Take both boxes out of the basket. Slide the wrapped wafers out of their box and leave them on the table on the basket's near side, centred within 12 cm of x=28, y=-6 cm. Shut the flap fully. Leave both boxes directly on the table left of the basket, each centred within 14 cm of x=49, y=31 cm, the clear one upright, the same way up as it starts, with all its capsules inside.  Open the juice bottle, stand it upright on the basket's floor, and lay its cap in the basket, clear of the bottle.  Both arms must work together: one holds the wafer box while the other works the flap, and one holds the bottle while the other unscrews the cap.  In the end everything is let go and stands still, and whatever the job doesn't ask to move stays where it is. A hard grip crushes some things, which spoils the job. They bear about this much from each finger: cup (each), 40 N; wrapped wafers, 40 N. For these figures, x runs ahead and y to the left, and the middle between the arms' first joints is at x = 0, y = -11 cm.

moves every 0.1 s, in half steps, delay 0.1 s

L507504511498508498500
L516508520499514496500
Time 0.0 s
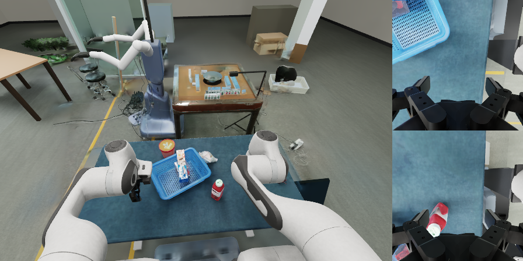C546 R558696346500600497506497400085e567611229 L431697335501600498509498400085e442611219

L531518542495530493500
L545526560493542489500
L555534576490550487500
L558540584488552484500
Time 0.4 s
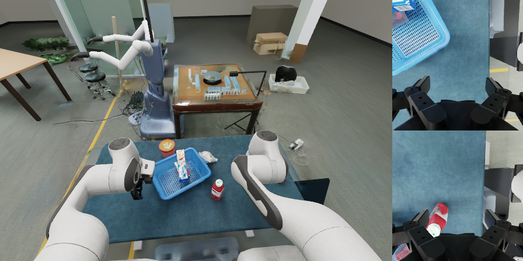C546 R558696346500600497506497400085e567611229 L435698339502600498495498400085e441609223

L557542588486554484500
L557542590486554484500
L555540590486554486500
L555540592486554486500
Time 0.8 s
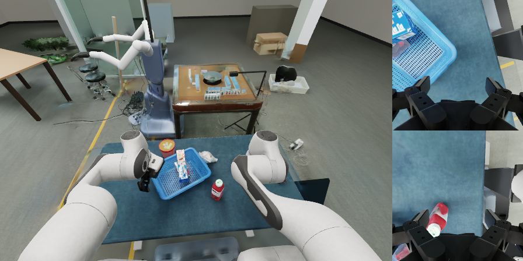C546 R558696346500600497506497400085e567611229 L443702349507599492469494405085e438604239

L557540592488554486500
L557540590488554484500
L555540588486554484500
L555538586486554486500
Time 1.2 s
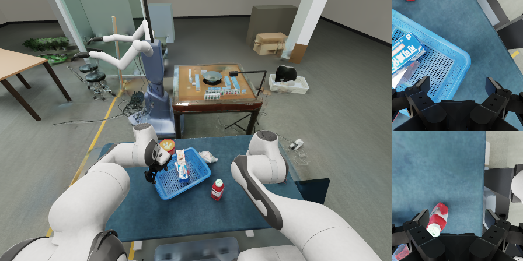C546 R558696346500600497506497400085e567611229 L451707360509598485445493417085e439602256

L554538584484554486500
L556536584484554486500
L556538584484554486500
L558538584484554486500
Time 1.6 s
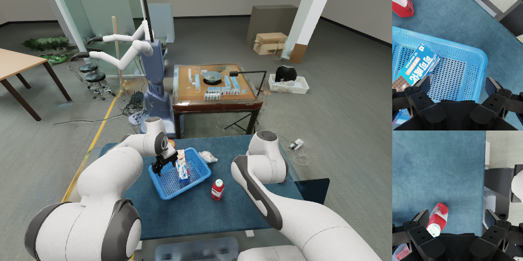C546 R558696346500600497506497400085e567611229 L458711371510597478424493435085e441604273

L560538584486556486500
L557536578486552486500
L544530562487540488500
L539526553487534490500
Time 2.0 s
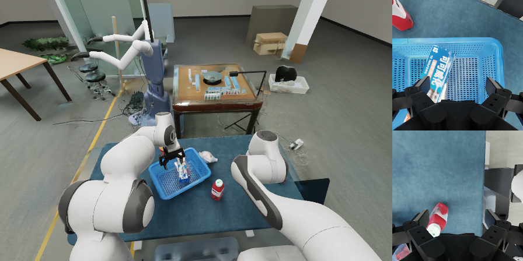C546 R558696346500600497506497400085e567611229 L466716381508595472410495457085e445609288

L532520547489530491500
L531516542491528493500
L527516538491524493500
L524514531493520495500
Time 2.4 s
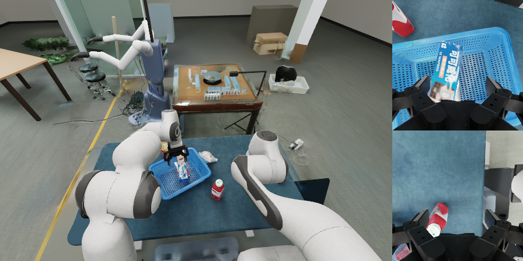C546 R558696346500600497506497400085e567611229 L470718387507594467405497470085e447614297

L515512522492514497500
L512512520494514497500
L512510518494514497500
L512510520494514497500
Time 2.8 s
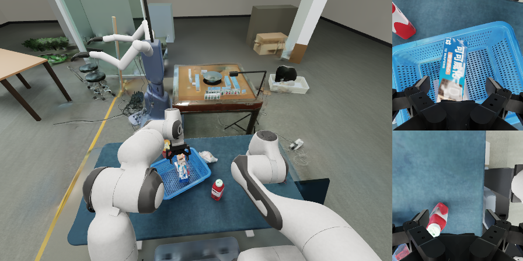C546 R558696346500600497506497400085e567611229 L472719390507594466403499476085e448617301

L514510520494514497500
L512512518494514499500
L508510513494510499500
L505510511494508499500
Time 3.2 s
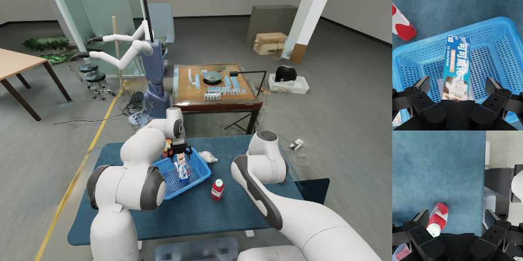C546 R558696346500600497506497400085e567611229 L474720392507593465402500481085e449619303

L501508506496506501500
L499506506496506501500
L499504504496504501500
L499504504496504501500
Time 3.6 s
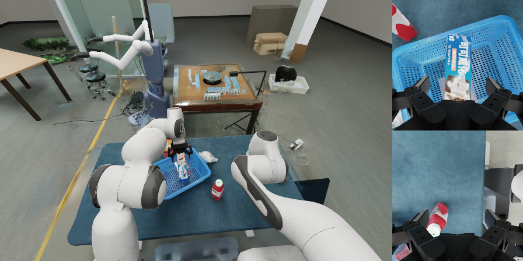C546 R558696346500600497506497400085e567611229 L475721393507593464402500482085e449620304

L499506504
L499506504
L500504502
hold
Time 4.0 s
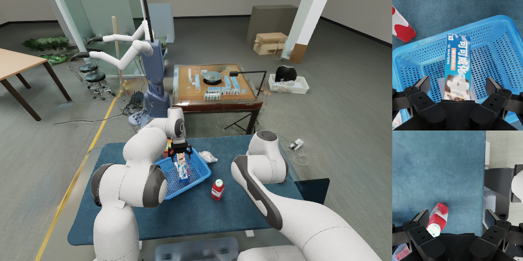C546 R558696346500600497506497400085e567611229 L475721393506592462401500484085e449621306

hold
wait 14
L499510492
L502522488
L503542480
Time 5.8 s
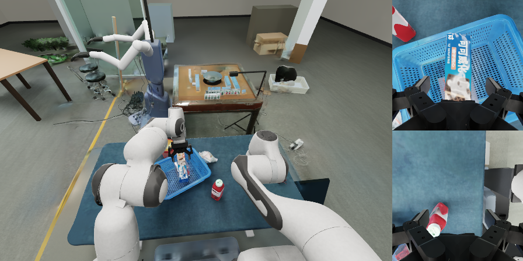C546 R558696346500600497506497400085e567611229 L475721393506592462401499484085e449621306

L505556476
L506550483
L506548483
L506544489
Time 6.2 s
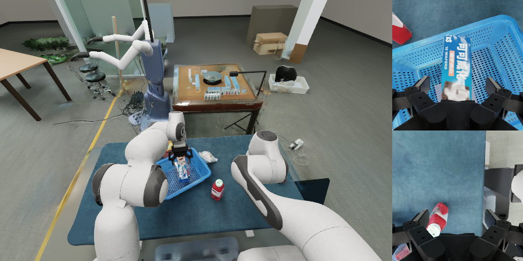C546 R558696346500600497506497400085e567611229 L475727390505592461401499484085e450621306

L505540491
L505536493
L507530495
L506528497
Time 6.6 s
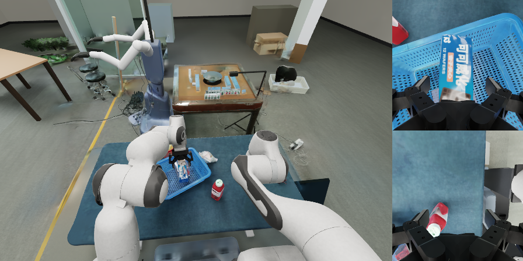C546 R558696346500600497506497400085e567611229 L475732388505592461401498484085e450621306

L506528497
L506528497
L506528497
L506522499504500499460
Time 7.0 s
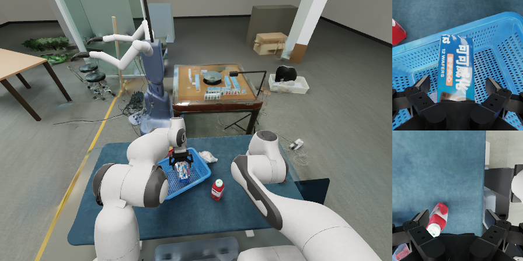C546 R558696346500600497506497400085e567611229 L475734387505592461401498484085e450621306

L506518503504500499460
L505514505504500497460
L505512507504500497460
L505512507504500497460
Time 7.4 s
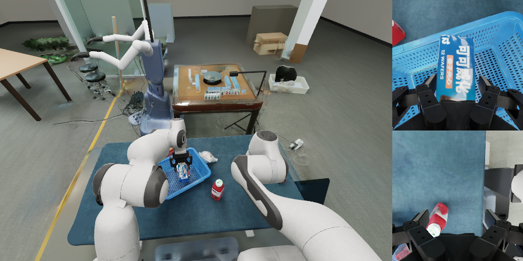C546 R558696346500600497506497400085e567611229 L475735386505592461401498484060e450621306

L505512505504500499460
L503512504502500498460
L503510504502500498460
L503510504502500498460
